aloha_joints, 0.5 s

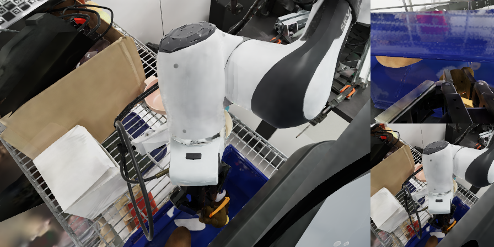R joints -17 70 33 -60 -5 138 -93, 826 112 117, 22 42 -88, -97 7 -21, 20. Camera 893 129 611, -30 -34 -89, -76 65 0
[-0.288, 1.228, 0.569, -1.052, -0.084, 2.406, -1.614, 0.23]

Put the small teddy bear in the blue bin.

[-0.234, 1.356, 0.564, -0.908, -0.090, 2.434, -1.616, 0.00]
